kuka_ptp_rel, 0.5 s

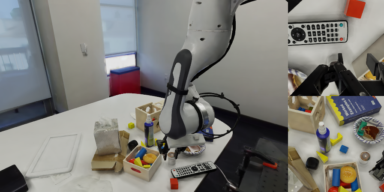R joints 5 37 -1 -140 28 186 14, 471 -15 89, 13 -4 -99, 63 78 5, 46. Camera 155 523 610, 60 -71 -36, -77 -64 -3

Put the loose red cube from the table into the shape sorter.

PTP_REL {A1 8.10, A2 1.90, A3 -1.06, A4 -1.06, A5 5.56, A6 0.23, A7 8.40}
GRIP(45.4)
